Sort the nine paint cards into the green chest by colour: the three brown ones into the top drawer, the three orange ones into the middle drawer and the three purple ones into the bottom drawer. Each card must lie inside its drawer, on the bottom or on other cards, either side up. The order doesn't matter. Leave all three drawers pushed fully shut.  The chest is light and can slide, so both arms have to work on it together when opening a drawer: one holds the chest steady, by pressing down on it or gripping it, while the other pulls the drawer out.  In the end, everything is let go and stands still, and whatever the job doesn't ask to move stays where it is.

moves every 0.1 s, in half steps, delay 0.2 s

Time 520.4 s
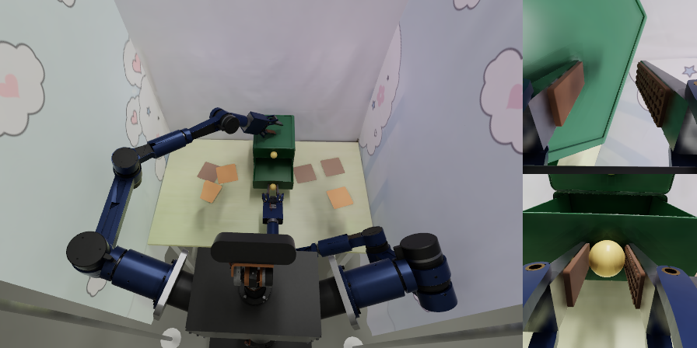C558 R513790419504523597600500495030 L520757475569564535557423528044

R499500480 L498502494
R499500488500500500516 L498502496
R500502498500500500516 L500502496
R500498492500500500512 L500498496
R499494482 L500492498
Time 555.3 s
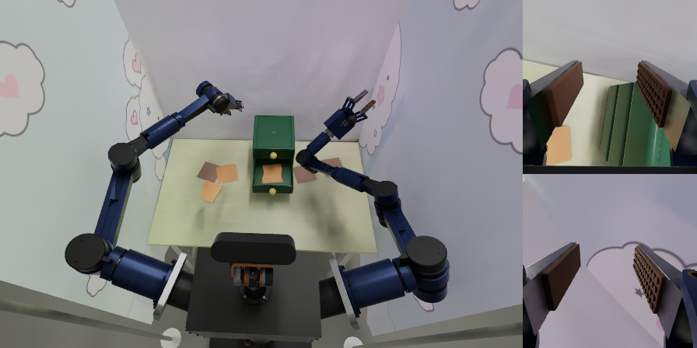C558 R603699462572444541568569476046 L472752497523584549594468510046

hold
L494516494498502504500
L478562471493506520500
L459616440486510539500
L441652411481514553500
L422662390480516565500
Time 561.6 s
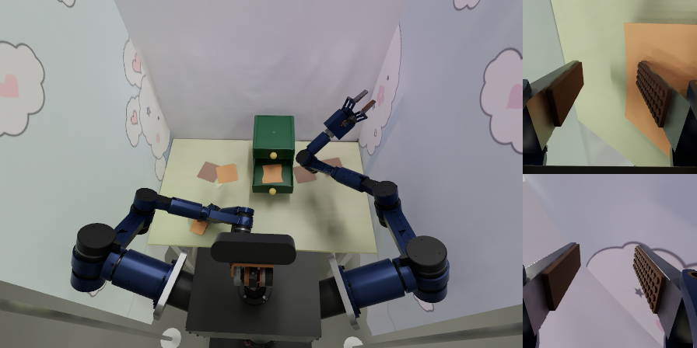C558 R603699462572444541568569476046 L423813393426564522561577482045

L497500484498496500500
L495500476500494500500
L495500474500494500500
L492502472500494500500
L495500484
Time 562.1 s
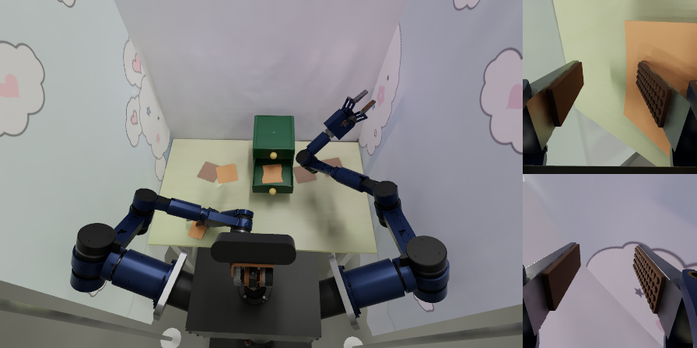C558 R603699462572444541568569476046 L421813388425564518562577485045

L497500486500496500500
L495500480500494500500
L495500478498494500500
L497500480
L497500484500496500500
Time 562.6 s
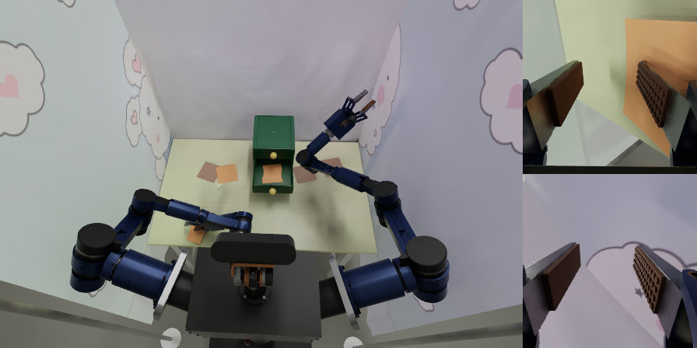C558 R603699462572444541568569476046 L420813382424564514562577488045

L495502486
L497500488500496500500
L497500486
L497500488
L497500490500498500500
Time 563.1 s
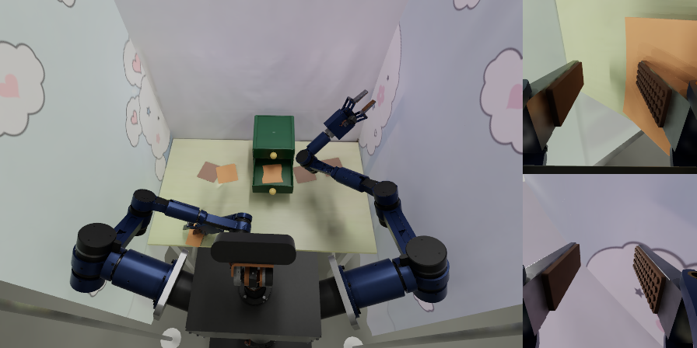C558 R603699462572444541568569476046 L419813378424564511563577490045

L497502490500496500500
L497502490
L498500492
L498500494500498500500
L500500494
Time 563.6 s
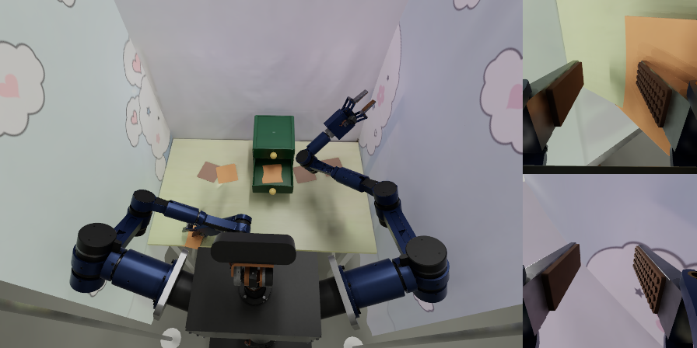C558 R603699462572444541568569476046 L418813375423564510563577491045

L500500494500498500500
L498500494
L498500496
L500500496500498500500
L500500494
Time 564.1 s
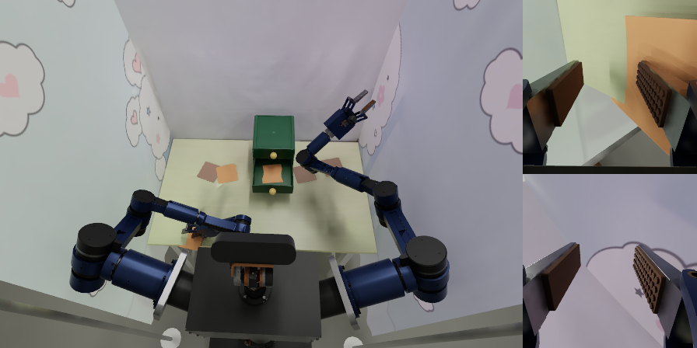C558 R603699462572444541568569476046 L418813374423564509563577492045

L500500496
L500500496
L500500496500498498500
L498502496
L498500496
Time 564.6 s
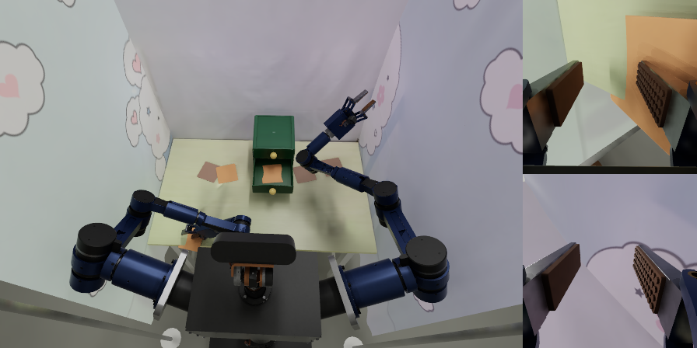C558 R603699462572444541568569476046 L418813373423564508563577492045

L500500494
L500500496
hold
hold
hold
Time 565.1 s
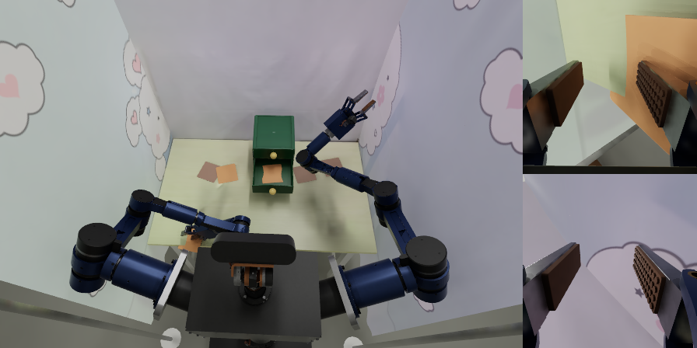C558 R603699462572444541568569476046 L418813372424564508564577493045

hold
L497500490500496500500
L495500484
L495500484500498500500
L497500490
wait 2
L500496500
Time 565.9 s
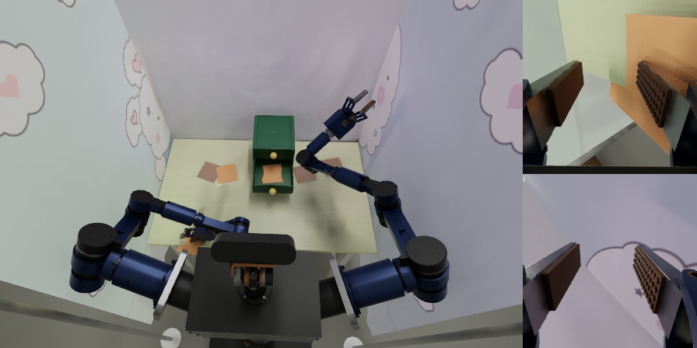C558 R603699462572444541568569476046 L417813369424564506564577494045

L500494500
L500484500
L500476500
L500472502
L500472502
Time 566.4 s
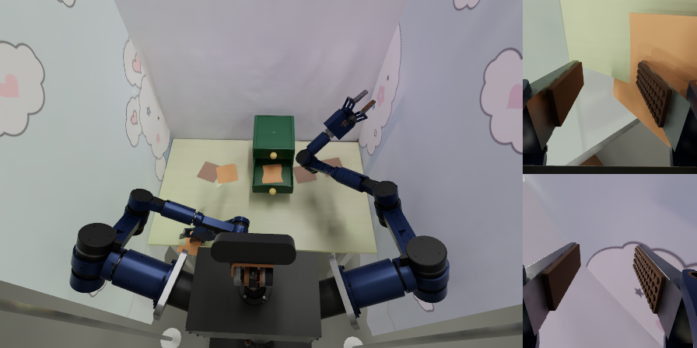C558 R603699462572444541568569476046 L417810368424564506564576494045

L500480504
L500492502
hold
hold
hold
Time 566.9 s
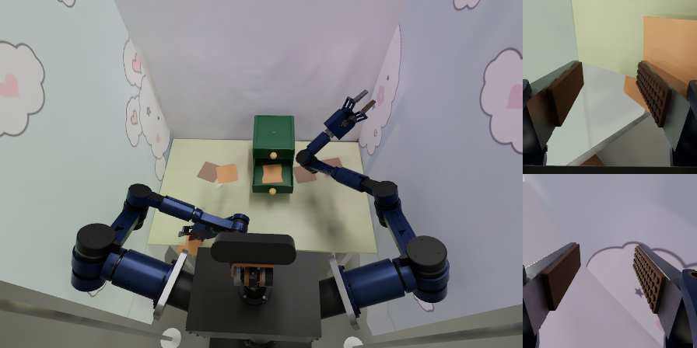C558 R603699462572444541568569476046 L417806368424564506564576494045

L504500502500500502500
L514506501502500504500
L526512499502500508500
L534514492501500512500
L541514486501500514500
L545512477501500514500
L544506469501502516500
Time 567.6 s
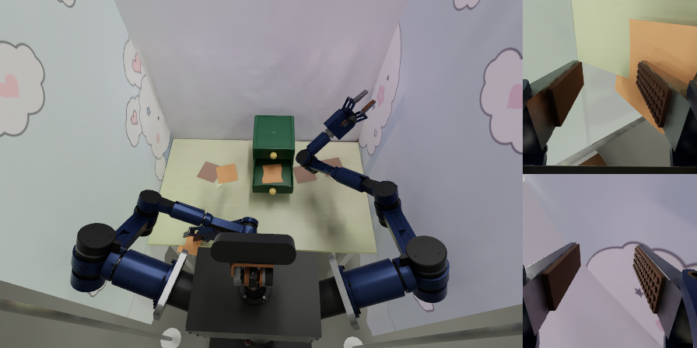C558 R603699462572444541568569476046 L423808368419558507558581495045

L542500466501502516500
L538496462499500514500
L532492464499500512500
L522492471501500510500
L513494481500500506500
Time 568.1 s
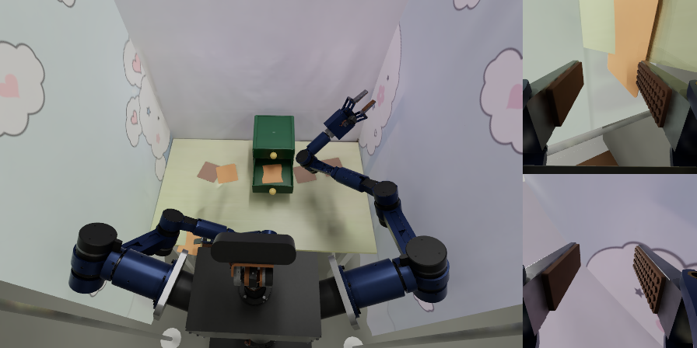C558 R603699462572444541568569476046 L433808360411546507546589496045

L506498492
hold
hold
hold
hold
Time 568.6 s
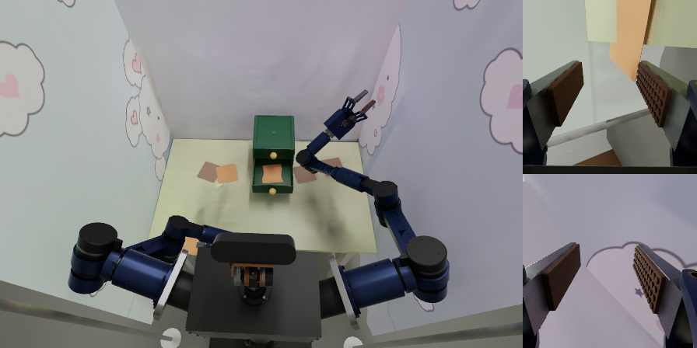C558 R603699462572444541568569476046 L435807357410543507542590496045

L500512500
L498524500
L498526498
L498526498
L498528498
L498528498
L498526498
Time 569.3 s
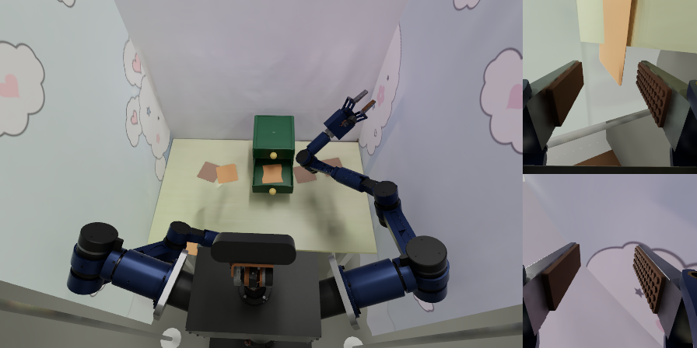C558 R603699462572444541568569476046 L435813357410542508542591496045

L498514498
L490510499
L482514501
L476508501
L472502504
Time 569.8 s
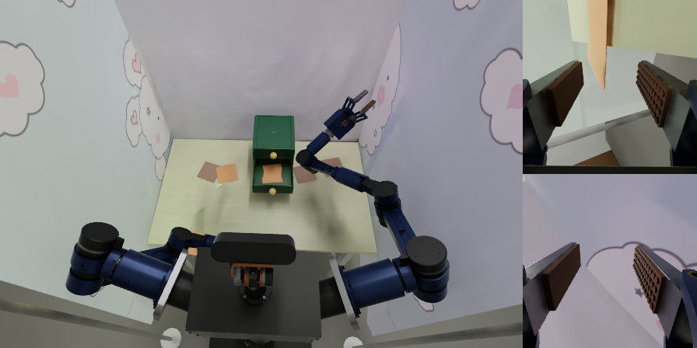C558 R603699462572444541568569476046 L433818357410542507542591496045

L470500504
L472500504
L472502504
L478502501
L482500501
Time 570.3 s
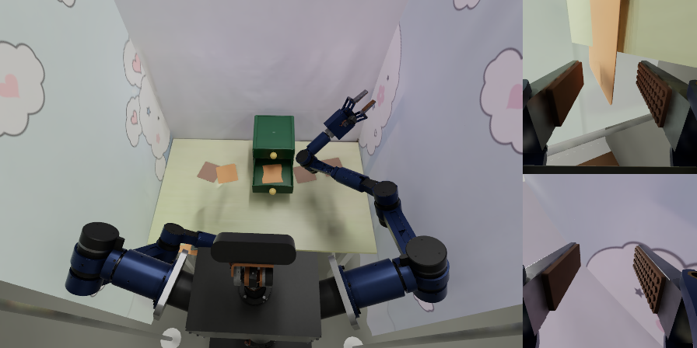C558 R603699462572444541568569476046 L426819358410542508542591496045

L482500503
L490498501500500500495
L496494500500500500495
L498490500500500500489
L498488500500500500489
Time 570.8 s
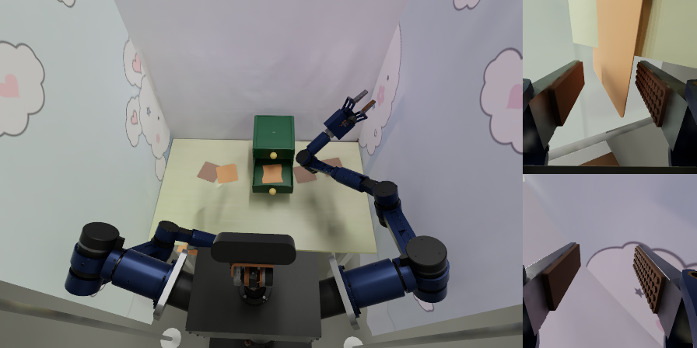C558 R603699462572444541568569476046 L422819358410542507542591496043

L498486502500500500489
L498484502500500500489
L496484500500500500489
L494484500500500500489
L494484502500500500490
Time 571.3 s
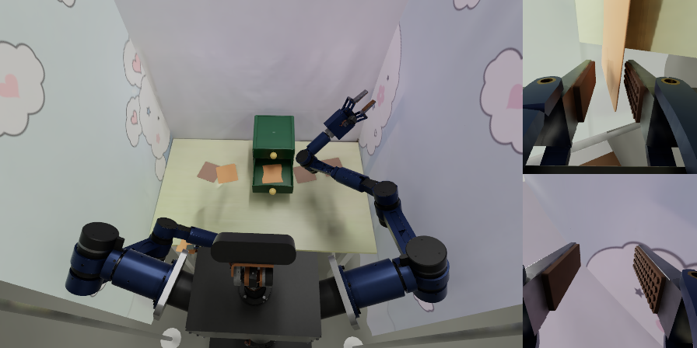C558 R603699462572444541568569476046 L422815358410542507542591496022

L492484502500500500491
L496480500500500500493
L498474500502498500495
L500472502
L500474504
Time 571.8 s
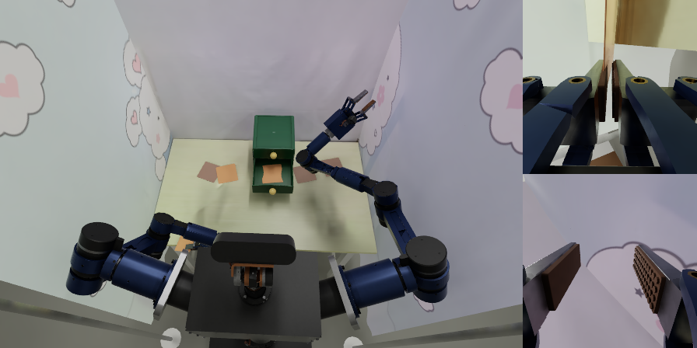C558 R603699462572444541568569476046 L420810358410542507542591496002

L500474502
L500484500
hold
hold
hold
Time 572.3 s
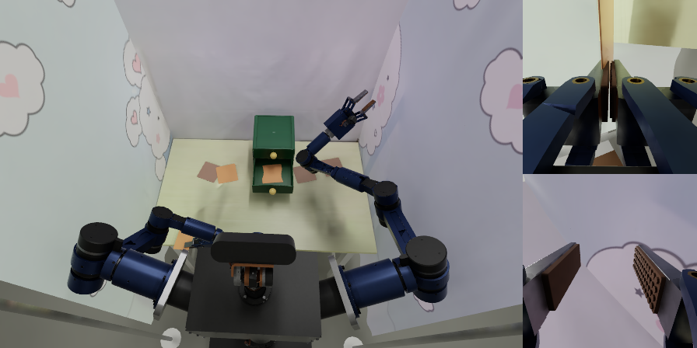C558 R603699462572444541568569476046 L421804358410542507542591497001

L507498510500504498500
L528494536500512492500
L556486567499520486500
L581474594501530482500
L605458614503540480500
L623438623505548482500
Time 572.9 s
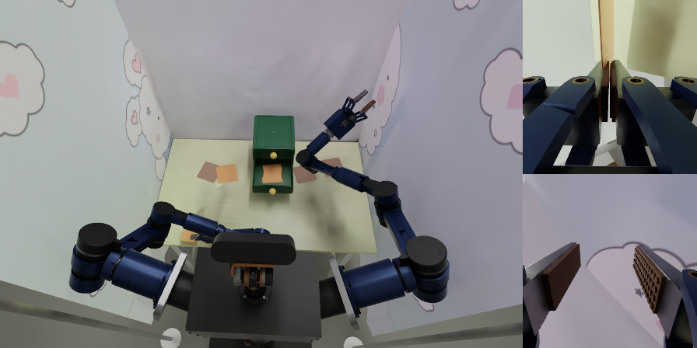C558 R603699462572444541568569476046 L429802369414549517548587490001

L635418623507554486500
L640402612509556489500
L638390598512556493500
L627388579514552497500
L607398558514542501500
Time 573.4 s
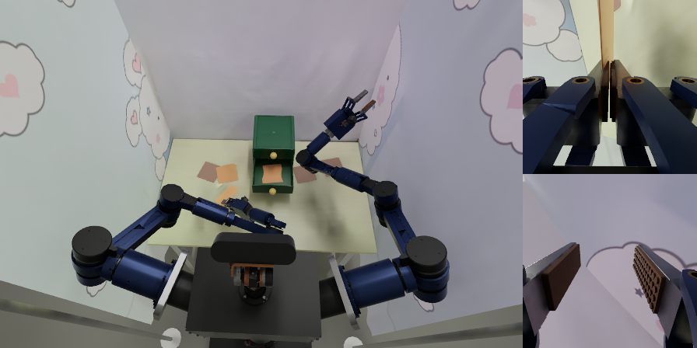C558 R603699462572444541568569476046 L464782400440558556549581468001

L582420537512532503500
L549450519508518502500
L516482505
L502496500
hold
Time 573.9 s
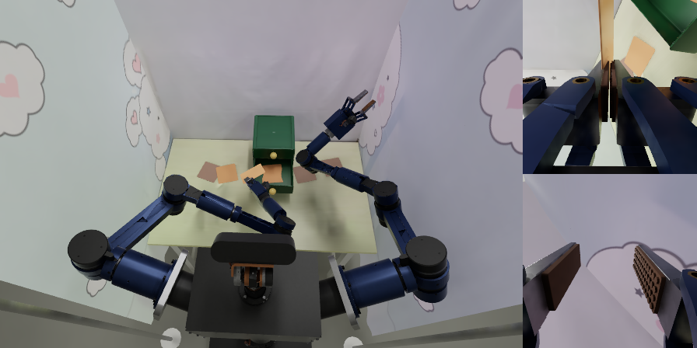C558 R603699462572444541568569476046 L486762412460551576538585463001

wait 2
L504504506496504502500
L517512519492510504500
L532518536488518509500
L543522550485526511500
L547522559483530513500
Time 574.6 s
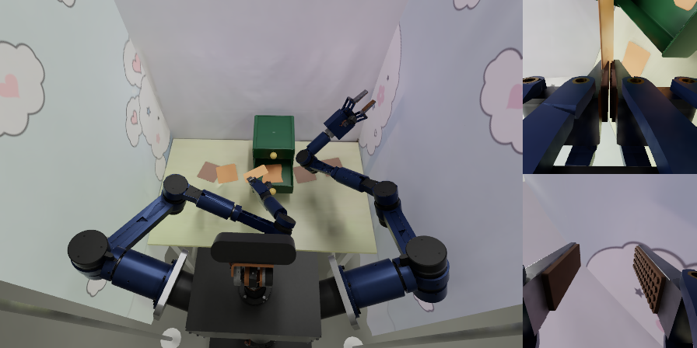C558 R603699462572444541568569476046 L489764414464554576532584456001

L550518565485534515500
L548514563487534513500
L543510556491530511500
L533502546494522508500
L518500527496512506500
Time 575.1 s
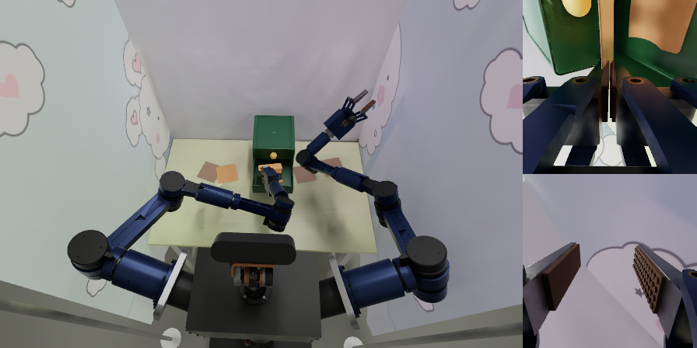C558 R603699462572444541568569476046 L503769430481561577504578438001

L505500510
hold
hold
hold
hold
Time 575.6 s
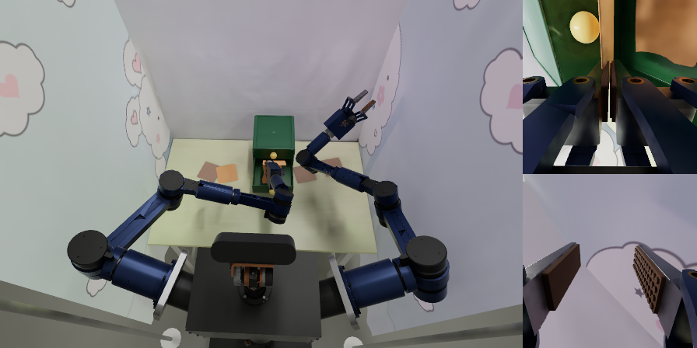C558 R603699462572444541568569476046 L506769435485562577496577436001

L500510504498502498500
L499522510
L495526512496500498500
L496526508494502498500
L497524510496502498500
L497522510496500498500
L497522510
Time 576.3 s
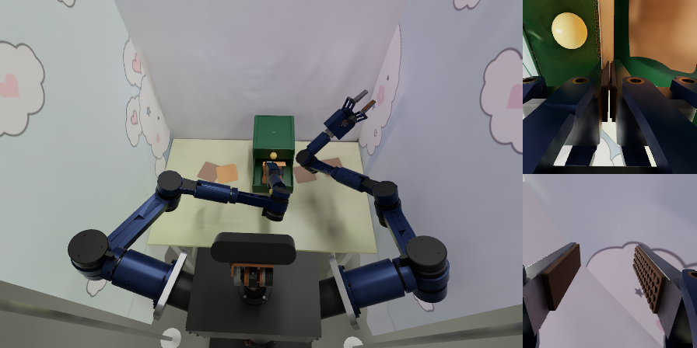C558 R603699462572444541568569476046 L506775437488565575496575434001

L497524512498500498500
L497526512
L497524514496500500500
L499524512
L498516508
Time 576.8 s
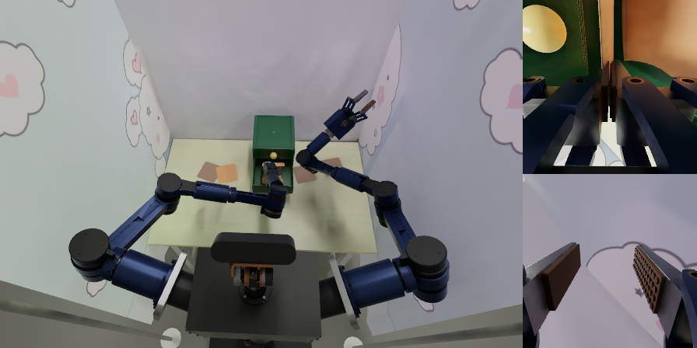C558 R603699462572444541568569476046 L506781441489567573497573432001

L498512504
L498514506
L498508504498500500540
L500502500498500500540
L500500500500500500533
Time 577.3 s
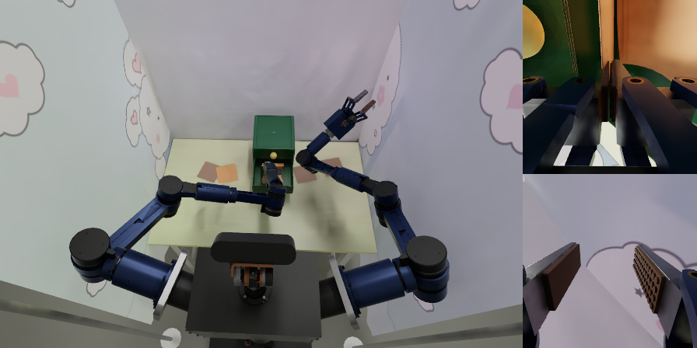C558 R603699462572444541568569476046 L505785443488568572497572431006

L500500500500500500514
hold
hold
hold
hold
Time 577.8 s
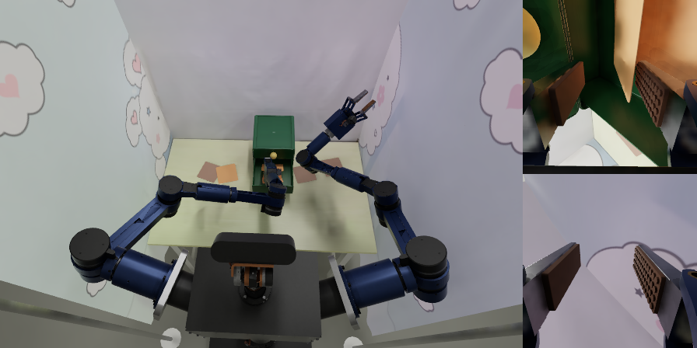C558 R603699462572444541568569476046 L505786443488569572497572431044

L502494494
L501486486
L503484484
L503484486
L503484486
L503484484
L503484484
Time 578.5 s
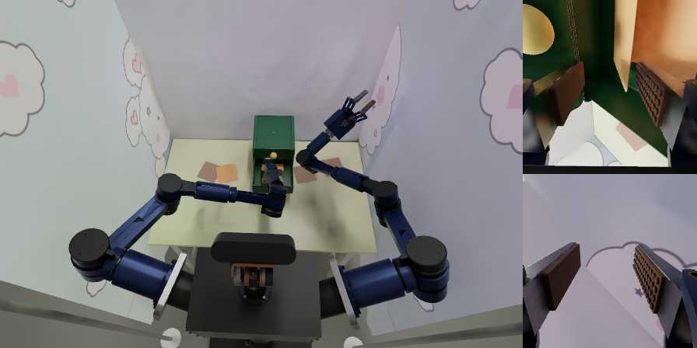C558 R603699462572444541568569476046 L506782440488569572497572431044

L503484486
L501478490502500500509
L502474494504500500509
L502478496504500500506
L502482496504500500494
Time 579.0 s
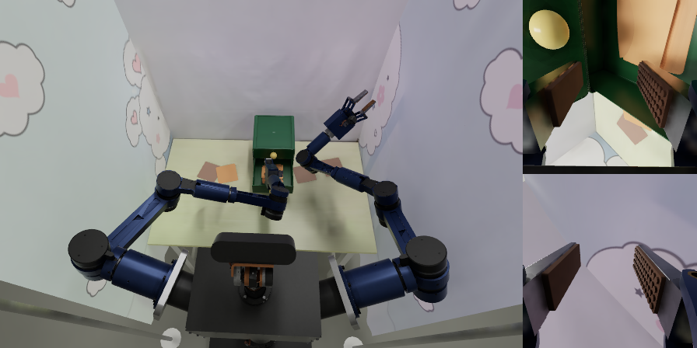C558 R603699462572444541568569476046 L506777436488568572497573431048

L500484498502500500495
L500490498500500500495
hold
hold
hold
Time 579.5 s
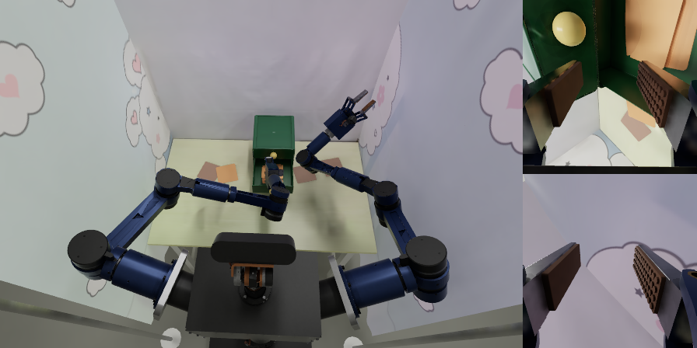C558 R603699462572444541568569476046 L506773435488567574497574433046

hold
L450496531506484498500
L350488580516458493500
L330488584516456493500
L414496541506480498500
L484500507
hold
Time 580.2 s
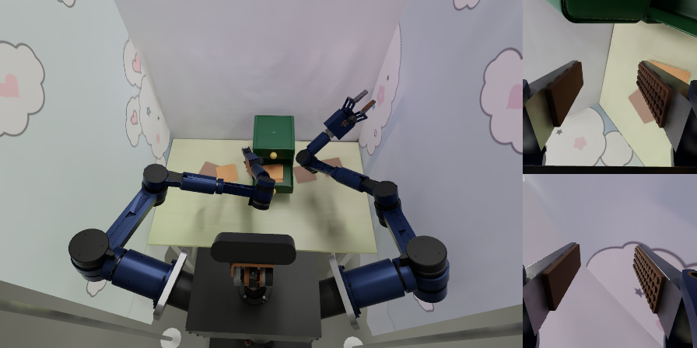C558 R603699462572444541568569476046 L481771448473561575516579441046

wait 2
L491520513
L464570544498496494500
L430626570496494492500
L398654574496496494500
L389648554
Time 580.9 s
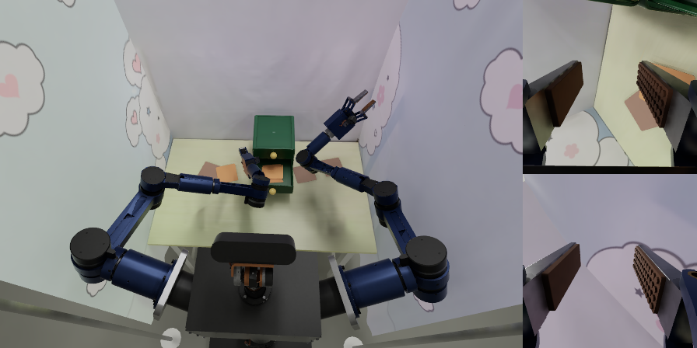C558 R603699462572444541568569476046 L477781455474562574519578440046

L417598529
L464540506
L492508500
hold
hold
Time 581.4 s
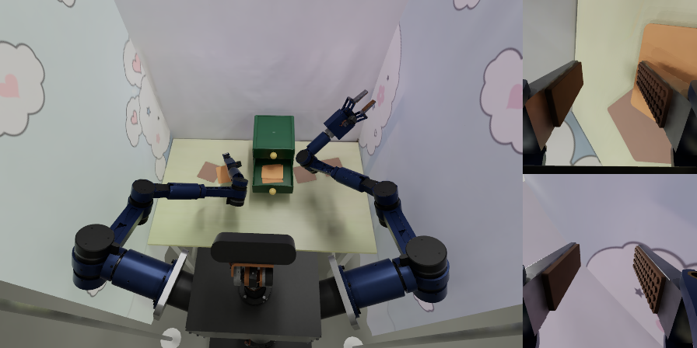C558 R603699462572444541568569476046 L457806465473564572521577440046

hold
L500512500
L500524500
L500520498
L500514498
L500516500
L500516500
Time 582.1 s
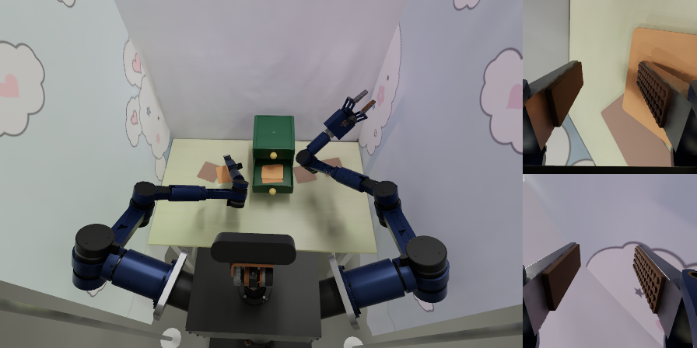C558 R603699462572444541568569476046 L458810465474564572521577440046

L500514498
L500508498
L500506500
L499504490498498500500
L499502478498496500500
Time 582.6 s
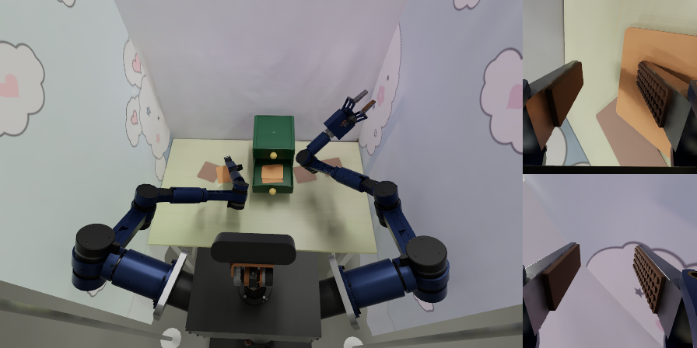C558 R603699462572444541568569476046 L458813465474564573521577440046

L499502476500494500500
L501502476500494500500
L503502476500494500500
L501502476500494498500
L499502474498494498500
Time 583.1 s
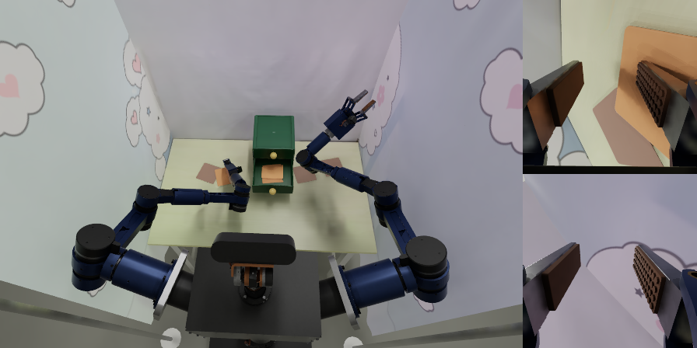C558 R603699462572444541568569476046 L457813461470563571523577441045

L496502472500492500500
L498502472500492500500
L500502470498494500500
L498502472500492500500
L497502474500492500500
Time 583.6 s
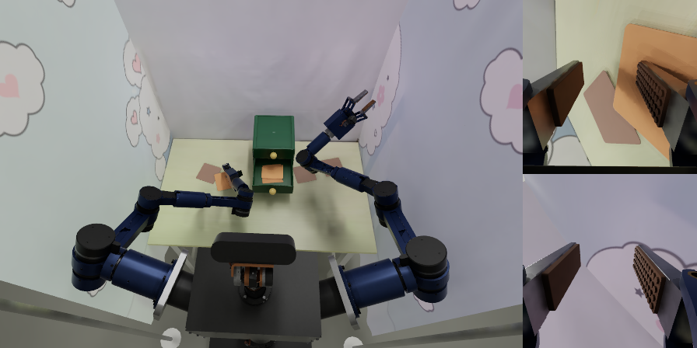C558 R603699462572444541568569476046 L456813454465563569528577443045

L496502472500492500500
L494502472500490500500
L496502470498490500500
L496502472498490498500
L495502474500490498500
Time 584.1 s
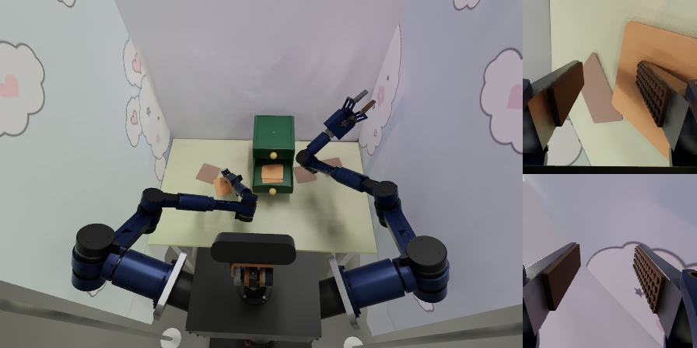C558 R603699462572444541568569476046 L455813446459563566532577445045

L492502472500490500500
L494502470500490500500
L494500472500490500500
L495500474498490500500
L493502476500490500500
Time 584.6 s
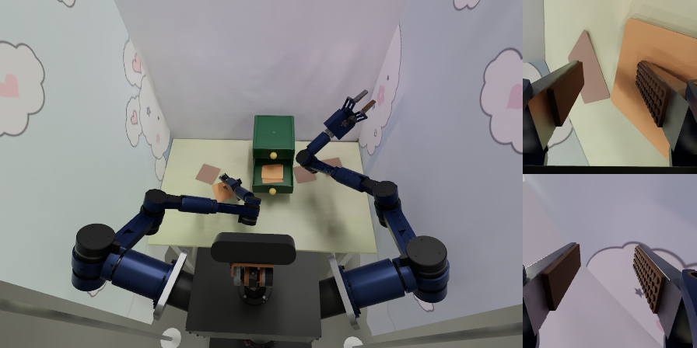C558 R603699462572444541568569476046 L453813439453564561538577449045

L493502474500490500500
L492502472498490500500
L492500472500488500500
L493500476500490500500
L493502476500490500500
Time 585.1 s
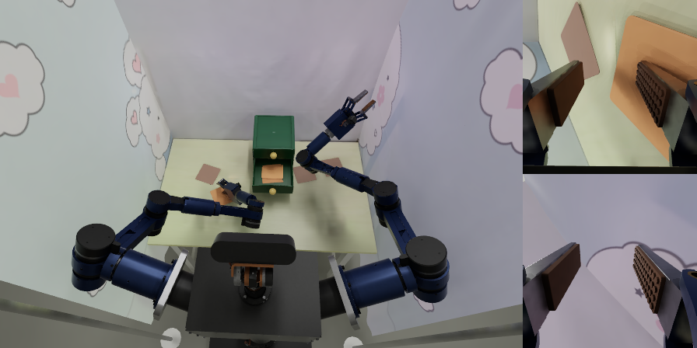C558 R603699462572444541568569476046 L451813431447564556543577453045

L489500475500488500500
L491500474500490500500
L491502474500490500500
L491502476500490500500
L491500476500490500500
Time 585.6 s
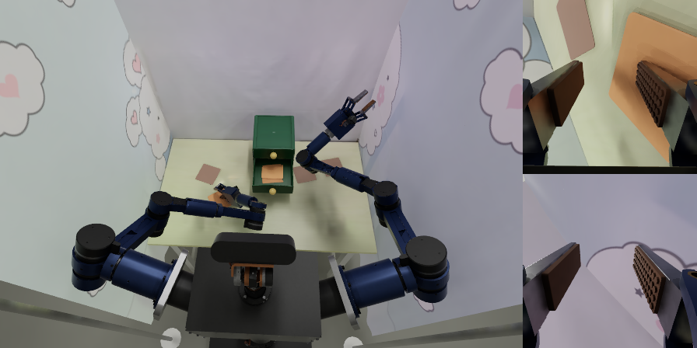C558 R603699462572444541568569476046 L448813425442564551548577458045

L491500474498490500500
L489500475498490500500
L489500475500488500500
L491502478500490500500
L491500478500490500500
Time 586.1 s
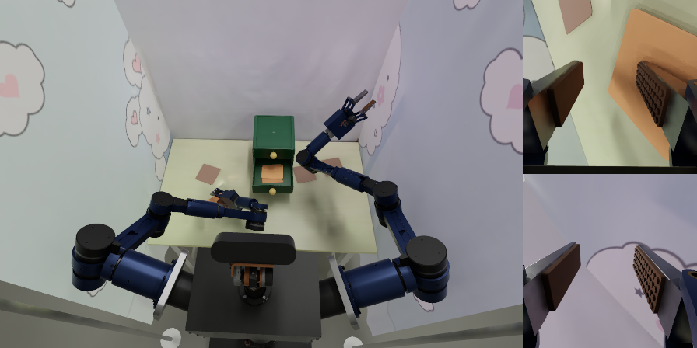C558 R603699462572444541568569476046 L445813418436564544552577463045

L489500475500488500500
L489500475500490500500
L487500477500490500500
L489502481500490500500
L489500481500490500500
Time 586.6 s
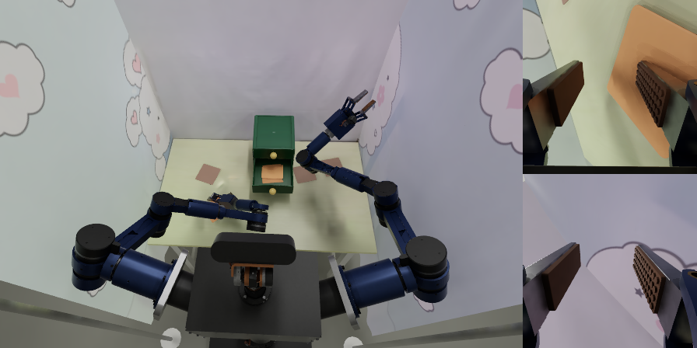C558 R603699462572444541568569476046 L442813411432564537555577469045

L489500477500490500500
L487500475500490500500
L487500475498490500500
L489500483498492500500
L489500483500494498500
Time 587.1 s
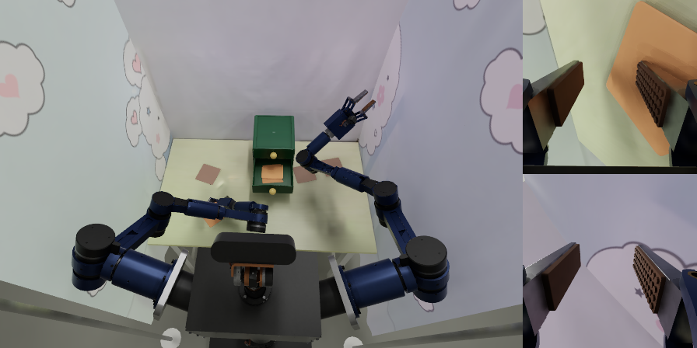C558 R603699462572444541568569476046 L439813405429563530558577475045

L487502477500494500500
L485500477500492500500
L487500477500492500500
L489500485
L489500483500496500500
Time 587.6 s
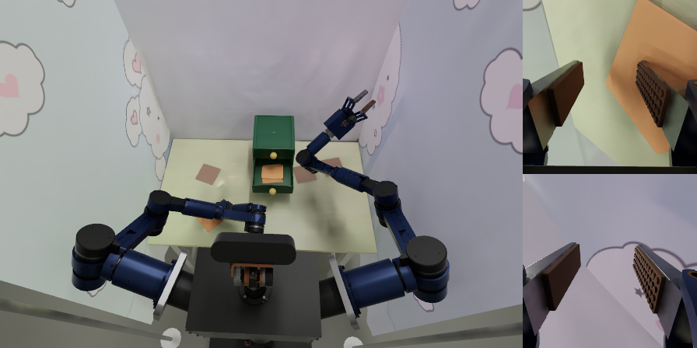C558 R603699462572444541568569476046 L435813399427564525560577479045

L487500479500492500500
L487502477500492500500
L485500477500494500500
L491500486
L491500486500496500500
